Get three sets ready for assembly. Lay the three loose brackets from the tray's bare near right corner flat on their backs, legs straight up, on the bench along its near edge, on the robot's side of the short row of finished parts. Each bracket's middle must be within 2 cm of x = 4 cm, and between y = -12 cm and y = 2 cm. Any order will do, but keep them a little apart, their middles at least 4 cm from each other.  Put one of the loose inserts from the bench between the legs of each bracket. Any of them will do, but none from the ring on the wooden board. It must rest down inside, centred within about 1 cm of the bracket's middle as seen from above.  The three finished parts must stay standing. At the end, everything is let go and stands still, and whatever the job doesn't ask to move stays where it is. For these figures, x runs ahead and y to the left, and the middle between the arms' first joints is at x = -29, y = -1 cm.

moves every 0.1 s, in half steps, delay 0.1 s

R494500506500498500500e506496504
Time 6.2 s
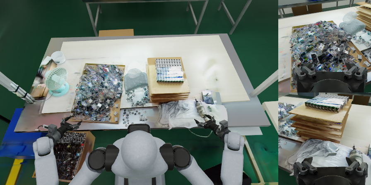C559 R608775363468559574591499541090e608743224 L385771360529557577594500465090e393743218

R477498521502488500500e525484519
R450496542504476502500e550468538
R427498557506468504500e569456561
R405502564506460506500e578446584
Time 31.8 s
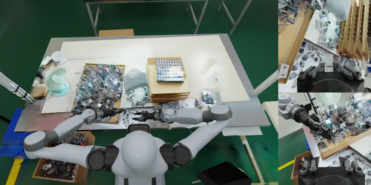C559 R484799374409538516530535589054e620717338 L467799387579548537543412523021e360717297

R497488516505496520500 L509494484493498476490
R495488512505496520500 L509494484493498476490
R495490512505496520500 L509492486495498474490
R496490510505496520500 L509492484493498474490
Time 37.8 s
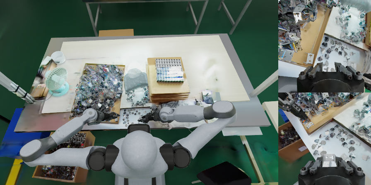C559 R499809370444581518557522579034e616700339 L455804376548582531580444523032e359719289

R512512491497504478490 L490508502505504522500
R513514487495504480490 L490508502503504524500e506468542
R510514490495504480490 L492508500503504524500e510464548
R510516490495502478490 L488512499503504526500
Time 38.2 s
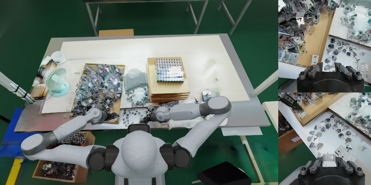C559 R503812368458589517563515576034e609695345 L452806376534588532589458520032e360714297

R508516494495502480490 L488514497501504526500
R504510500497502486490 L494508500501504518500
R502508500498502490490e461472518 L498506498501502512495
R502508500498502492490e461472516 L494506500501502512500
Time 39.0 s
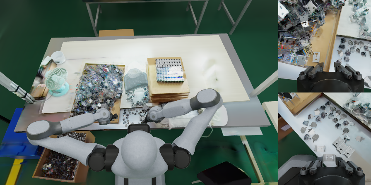C559 R505817367475596515568506573034e595688353 L449810376514593533597480516028e365706313

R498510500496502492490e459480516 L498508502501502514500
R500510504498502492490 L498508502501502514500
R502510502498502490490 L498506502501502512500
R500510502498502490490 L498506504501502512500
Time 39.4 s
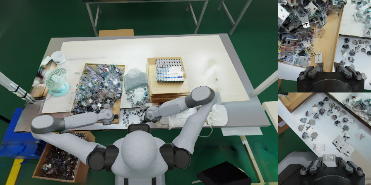C559 R505818366481597513569503572034e588686356 L448812376505594533598489516028e369703321

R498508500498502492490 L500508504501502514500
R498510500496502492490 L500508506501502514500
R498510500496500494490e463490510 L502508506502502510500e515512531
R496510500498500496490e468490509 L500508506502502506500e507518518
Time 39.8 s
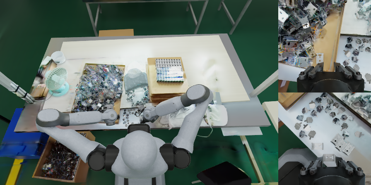C559 R505820366486598512570501572034e582685358 L448814377497594534599498514028e373702328

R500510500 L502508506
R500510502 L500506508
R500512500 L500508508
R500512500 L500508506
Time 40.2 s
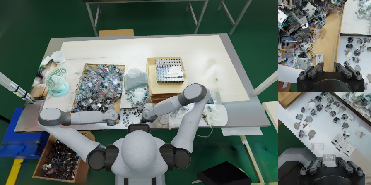C559 R505822367487598512570500571034e579684359 L448815377496594534599499513028e374704330

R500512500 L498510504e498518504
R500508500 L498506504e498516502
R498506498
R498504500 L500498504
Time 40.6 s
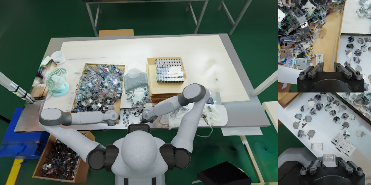C559 R505823367487599512570500571034e579685360 L448817378496594534599499513028e374706330

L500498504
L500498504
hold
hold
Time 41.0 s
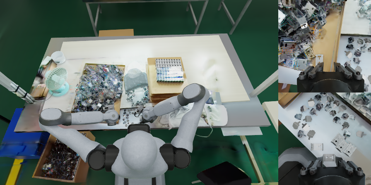C559 R505824367488599512570500571034e579686360 L448817378496594534599499513028e373706329

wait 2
L494496496502500500508
L486492491502500500508
L487492487502500500506
L489494487
L491494488
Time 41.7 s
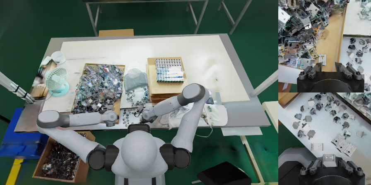C559 R505824367488599512570500571034e579686360 L445815377496593536599499514035e371706326

L488494489502500500500
L488494491
L489496487502500502500
L488498491
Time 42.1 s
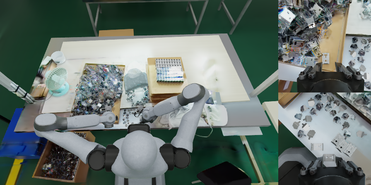C559 R505824367488599512570500571034e579686360 L443814375495593538599499514035e369707322

L490504492
L494508498502500500500
L498510500
L500512498
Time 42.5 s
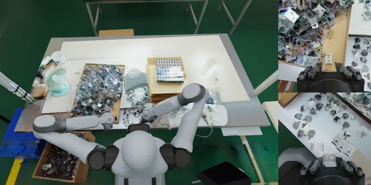C559 R505824367488599512570500571034e579686360 L441815375495592539599500514035e368707320

L500510500
L500510502
L500512502
L500508500
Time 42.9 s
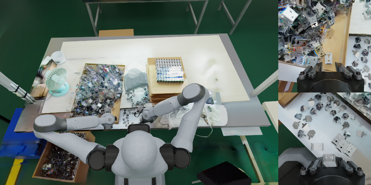C559 R505824367488599512570500571034e579686360 L441816376495592539599499514035e368708321

L500504498
hold
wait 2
R500504500 L500508502
R500510500500500498490 L500514506
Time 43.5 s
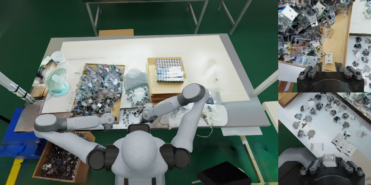C559 R505824367488599512570500572034e578686360 L441817376495592539599499514035e369708322

R498516500 L498520508
R500518502 L498522508
R502512502500502498514 L498518506
R502504502500502498514 L498512504
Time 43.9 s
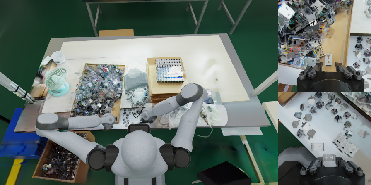C559 R505827366489599511570500572034e577688362 L441821377495592539599499514035e369709324

R500500502500502500512 L500506502500500498465
Re508508500 L500502500500500498465
L498500500500500500475
L498500500500500500480
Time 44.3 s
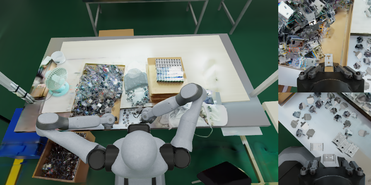C559 R505827366489599511570500571046e577688362 L441822378496592539599499514021e369709324

L498500498500500500480
L498500498500500500480
R500490502
R500482500
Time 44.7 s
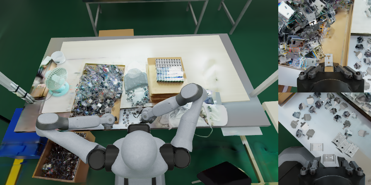C559 R505826367489599511570500571046e577688362 L441822378496592539599499514021e369709324

R500476500 L502496500
R500476498 L504492500
R500476500502498502500 L508484500
R500476498502498506500 L512476503
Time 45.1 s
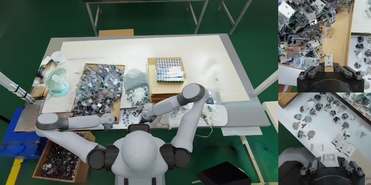C559 R505822367489599512570499571046e580686359 L441821377495592538599499514021e369709324

R496476498503496514500 L512474505
R496476500505494520500 L512472505
R498478498505496522508 L512472505501500488490
R496480498503496522508 L512472505499500476490
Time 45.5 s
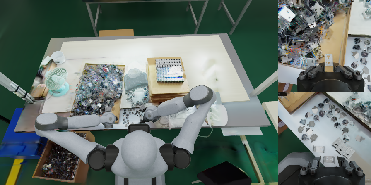C559 R504817368475596515568506574048e590686354 L443816377499592538599496513021e368708319

R492480498503494524506 L508474504497496472490
R492480504505496524500 L512474507497496472490
R492484504505496522500e547512470 L514476509497498472490
R490484502505496522500e541512472 L514478509497498470490
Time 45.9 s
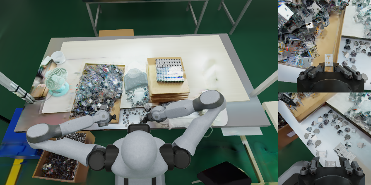C559 R501813369459589517563514577054e602689348 L446812376517592535596476515021e362712305

R490486504505496522500 L516480511497496470490
R488486505505494522500 L516480511497496472490
R486490505503494522500 L518482509497496472490
R488490507503496522500 L516484509497496472490
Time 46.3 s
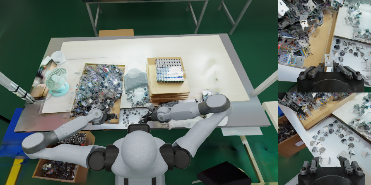C559 R498809370444581518556521580054e610693343 L450808377536587532589457517021e359717295

R488490509505496522500 L518486509497498472490
R488490509505496522500 L518488509497498472490
R488492507503496522500 L516490507497496474490
R488492507503496522500 L516492505495496474490
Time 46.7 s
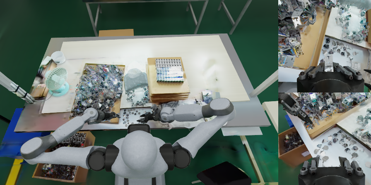C559 R494806372430569519549526583054e615698340 L455805378553579531578440519021e359719290

R488492509503496522500 L518490503495498472490
R488492509505496522500 L516490505495498472490
R490492510505496522500 L514492505495496472490
R490490508503496522500 L516492505495496472490
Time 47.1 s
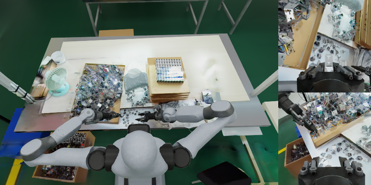C559 R491804374419556518541531586054e617704339 L460802378569567529563426521021e359720288

R489490512505496522500 L516492503495498474490
R487488511505496522500 L516492503495498474490
R488490509505496522500 L516490503495498474490
R488488509505496522500 L516492503493498474490
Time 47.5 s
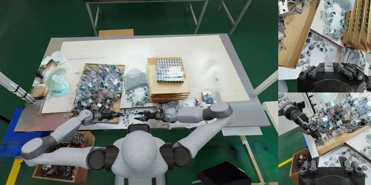C559 R488801376410541517532533589054e618710340 L464800378580552529547415524021e359720290

R488488509505494522500 L516490503495498472490
R488486509505494522500 L514490503495500472490
R488488509505496522500 L512492501495500474490
R488488507505496522500 L512490503495498474490
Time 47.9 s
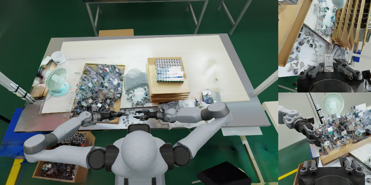C559 R486797378404524515523535591054e617716342 L468796379590535528527408527021e359719295

R488488507505494522500 L514490501495498474490
R488486509505494522500 L514488501495500474490e510490548
R488486509505496522500e494550508 L514488501495500474490e512492555
R488484509505496522500e494552506 L512490501495500476490
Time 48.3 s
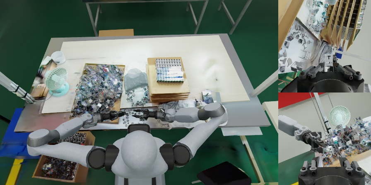C559 R483794379401508512514534593054e615724345 L471792379595516528507405530021e361719304

R488484509505494522500 L512488501493500474490
R487484511505494522500 L514486501495500472490
R492494506503498512500 L508494502499500486490
R498502502 L502504502
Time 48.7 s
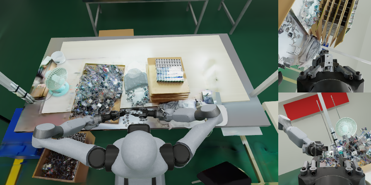C559 R481791380401494508506532594054e613731347 L473790379596501527492406533021e363720311

L500500504e504494508
L500498504
hold
L500498504
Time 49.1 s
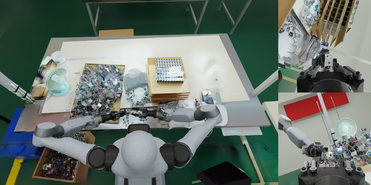C559 R481791381401494509506532595054e613732347 L473790379596502527492406533021e363720313

hold
hold
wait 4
R490500502
R482498501
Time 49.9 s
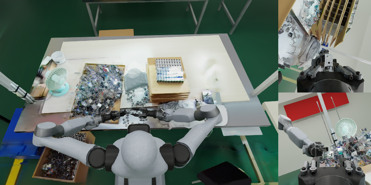C559 R481791381401494509506532594054e612732347 L473790379596501528492406533021e364720313

R478496499
R478496499
R478498499
R478498499 Le505486514
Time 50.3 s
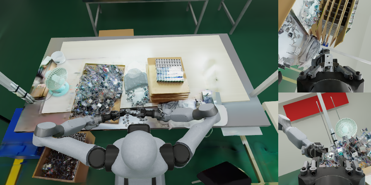C559 R476790381401494509506532595054e611732349 L473790379596501528492406533021e364719313

R486498499500498498460 Le505486514
R494498498500498498460
R498498500502500500460e504506496
R500500500502500500468e504508496
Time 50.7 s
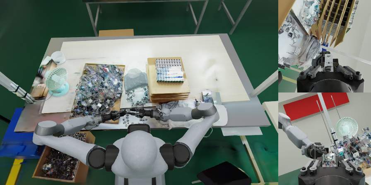C559 R474790381401495508506532595034e610732350 L473790380596501528492406533021e364718315

R500500498500500500468
R500498500500498500468
L500500500500500500514
L500500500500500500512
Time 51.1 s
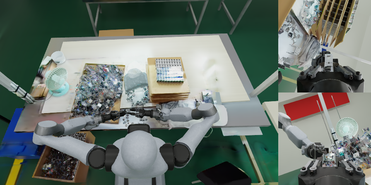C559 R474790381400494508506532595034e610733350 L473790379596501527492406533021e364718315

L500500500500498500510
hold
hold
hold
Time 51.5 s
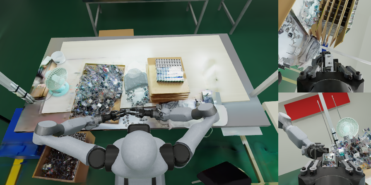C559 R474790381400494508506532595034e610733349 L473790379596501528492406533031e364718314

hold
R510502498498502498490 L492500498
R520504497498502496490 L484500495502502500500
R526504497498504490490 L482504495510508506500
R524504497497504484490 L484508501518510511500
